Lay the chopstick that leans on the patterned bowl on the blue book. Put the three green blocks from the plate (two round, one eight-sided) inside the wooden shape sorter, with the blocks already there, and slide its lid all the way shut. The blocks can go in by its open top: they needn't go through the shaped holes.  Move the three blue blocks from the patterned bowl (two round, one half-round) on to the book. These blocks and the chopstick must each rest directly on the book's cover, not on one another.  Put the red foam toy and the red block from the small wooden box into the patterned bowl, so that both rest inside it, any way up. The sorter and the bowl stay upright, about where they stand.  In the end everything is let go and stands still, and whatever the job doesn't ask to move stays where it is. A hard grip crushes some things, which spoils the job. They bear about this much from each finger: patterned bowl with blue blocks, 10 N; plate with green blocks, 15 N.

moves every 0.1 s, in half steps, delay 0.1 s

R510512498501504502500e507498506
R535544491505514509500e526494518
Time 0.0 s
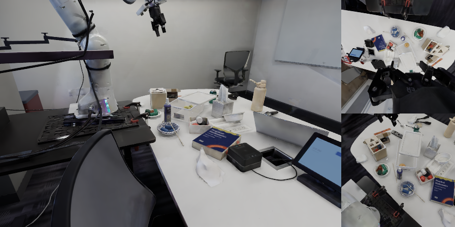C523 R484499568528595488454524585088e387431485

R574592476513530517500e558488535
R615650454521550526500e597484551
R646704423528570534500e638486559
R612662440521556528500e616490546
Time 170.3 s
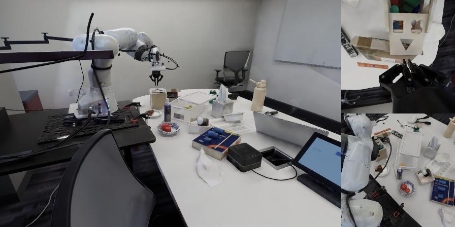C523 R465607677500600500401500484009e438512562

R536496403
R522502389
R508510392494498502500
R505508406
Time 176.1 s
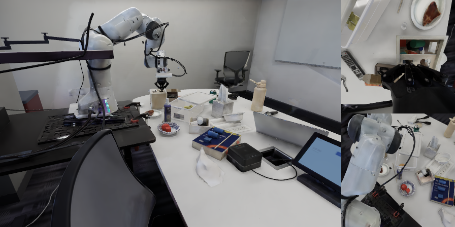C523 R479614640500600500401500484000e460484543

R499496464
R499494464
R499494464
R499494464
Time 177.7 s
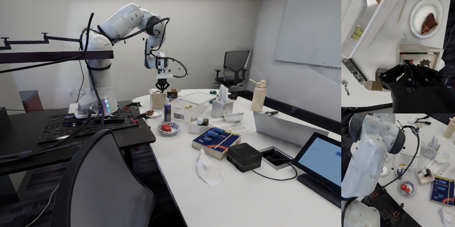C523 R480614631500600500401500484000e462479538

R496494484
R496494484
R495494487
R495494491
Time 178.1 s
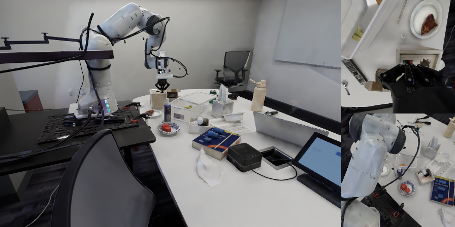C523 R480614630500600500401500484000e462478538

R494494496
R494496500
R497498503
R500500504
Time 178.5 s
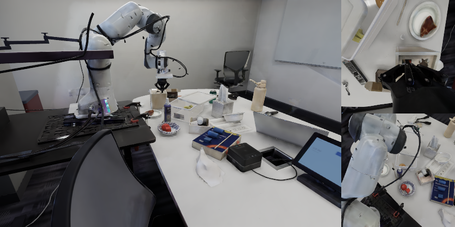C523 R480613629500600500401500484000e462477537

R500502504
R501502504
R501502504
R501502502
R501504502
R501504502
R501504502
R501504502
R501504502
R501504502
R501504502
R501504502
R501504502
R501494508
R499484513
R499468513
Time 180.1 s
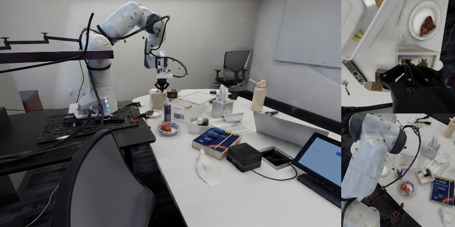C523 R479613629500600501401500484000e462476537

R499454509
R500424506497500499540
R500396506496500500540
R500378504496500500540
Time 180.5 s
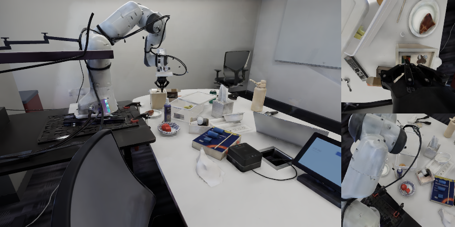C523 R480608632500600502401500484007e462475536

R495372504496500501540
R492386501494500502540
R488402496494498502540
R487428494495498504540
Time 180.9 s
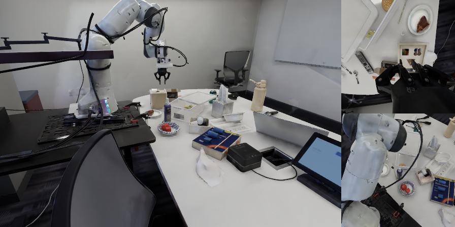C523 R481592635502600502401502486042e460468533

R488446492495498504540
R489466489496496506534
R489478489498496505525
R489484489498496505516
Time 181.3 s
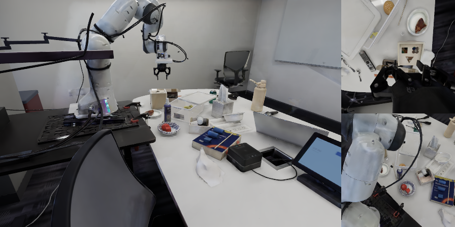C523 R480585636502600501401502486077e458464532

R488486490498498505507
R488486490498498505500
R488486492498496505500
R490486491
